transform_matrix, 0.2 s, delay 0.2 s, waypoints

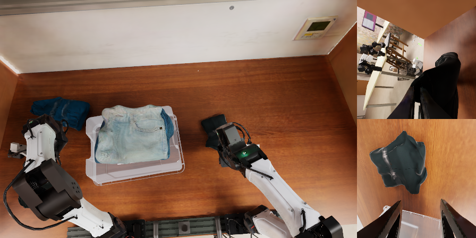R 265 -168 124, 36 0 -93, -93 -1 -36, 47. L 182 521 200, -62 67 -40, 60 9 -79, 9. Camera 59 13 955, 38 -1 -92, -6 -100 -1
right matrix: 0.011 -0.931 0.364 0.265 -1.000 -0.011 0.002 -0.168 0.002 -0.364 -0.932 0.124; gripper: 0.047
left matrix: 0.500 0.601 -0.623 0.182 0.734 0.087 0.673 0.521 0.459 -0.794 -0.398 0.200; gripper: 0.009

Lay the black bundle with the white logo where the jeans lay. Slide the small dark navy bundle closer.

right matrix: 0.012 -0.932 0.362 0.265 -1.000 -0.013 0.000 -0.167 0.005 -0.361 -0.932 0.123; gripper: 0.048
left matrix: 0.593 0.609 -0.527 0.243 0.718 -0.102 0.689 0.506 0.365 -0.787 -0.498 0.159; gripper: 0.000
